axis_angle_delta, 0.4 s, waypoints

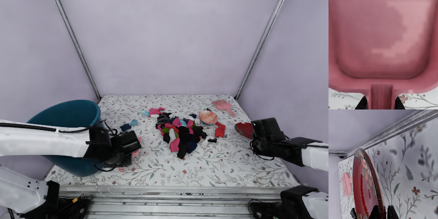R 264 -428 92, 64 -44 -63, -67 8 -73, 7. L 175 202 56, 35 6 -93, 13 -99 -1, 25. Camera -92 8 579, 77 2 -64, 2 -100 -1

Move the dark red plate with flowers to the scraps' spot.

right position: -1.2 -1.6 0.4; rotation: -0.43 -0.21 -0.88 5.9; gripper: 0.0
left gripper: 0.0
